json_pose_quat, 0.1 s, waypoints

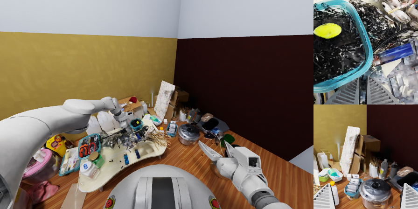R 336 -262 271, 94 -1 -34, -1 -100 1, 119. L 623 263 21, 9 -24 -97, -95 -30 -1, 11. Base. Camera 36 24 706, 84 0 -55, 0 -100 0
{"right": {"position": [0.336, -0.262, 0.271], "rotation": [0.005, 0.820, -0.001, 0.573], "gripper": 0.119}, "left": {"position": [0.623, 0.263, 0.021], "rotation": [0.070, 0.799, -0.588, 0.106], "gripper": 0.011}, "base": [0.000, 0.000, 0.000]}

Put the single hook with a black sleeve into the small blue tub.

{"left": {"position": [0.623, 0.263, 0.020], "rotation": [0.067, 0.800, -0.586, 0.108]}}
